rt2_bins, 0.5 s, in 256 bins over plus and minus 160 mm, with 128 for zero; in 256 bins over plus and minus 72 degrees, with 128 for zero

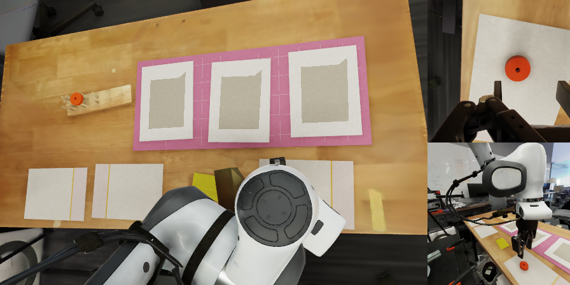R 408 -178 85, 1 1 -100, 99 15 1, 57. Camera 425 -196 706, 15 26 -95, 2 -96 -26

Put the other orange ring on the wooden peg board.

0 125 128 88 128 128 128 84
